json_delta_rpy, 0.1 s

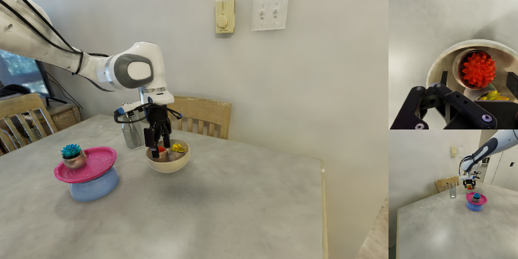R 711 -70 64, -15 -11 -98, 96 23 -18, 84. Camera 288 -466 428, 76 46 -45, 49 -87 -7

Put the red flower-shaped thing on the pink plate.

{"arm": {"position": {"x": -0.9, "y": -0.3, "z": -3.0}}}
